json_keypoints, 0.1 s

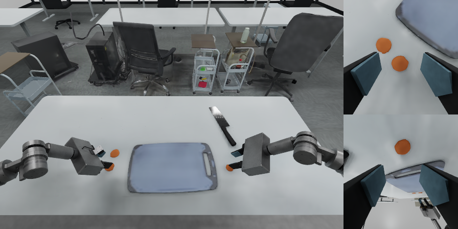R 415 -271 73, 20 49 -85, -92 38 0, 52. L 417 295 73, 32 -38 -87, -76 -65 0, 61. Base. Camera 71 0 729, 69 0 -73, 0 -100 0
{"right": {"points": [390.4, -330.1, 174.4, 448.1, -285.1, 72.7, 381.1, -257.4, 72.7]}, "left": {"points": [379.0, 340.7, 177.0, 386.7, 268.8, 73.0, 448.3, 321.5, 72.7]}, "base": [0.0, 0.0, 0.000]}

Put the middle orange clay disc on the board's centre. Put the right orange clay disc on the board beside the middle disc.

{"right": {"points": [388.7, -331.0, 173.5, 446.4, -285.9, 71.7, 379.4, -258.3, 71.8]}, "left": {"points": [377.1, 342.5, 175.7, 384.4, 270.5, 71.7, 446.7, 323.6, 71.4]}, "base": [-0.2, -0.1, 0.000]}
